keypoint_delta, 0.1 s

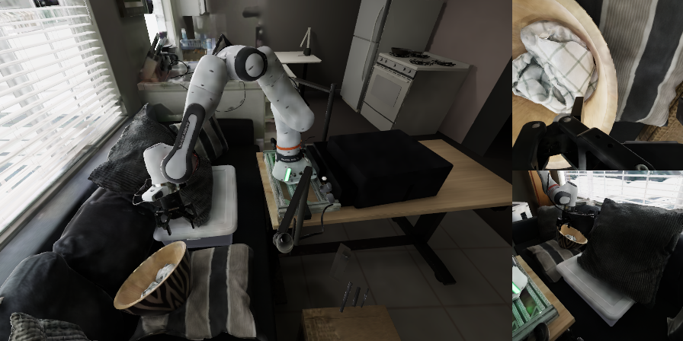R -288 742 613, 21 92 -33, 96 -13 25, 87. Camera 1078, 0 59 81, 100 0 0

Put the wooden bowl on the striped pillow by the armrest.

R497517483502495489500498497
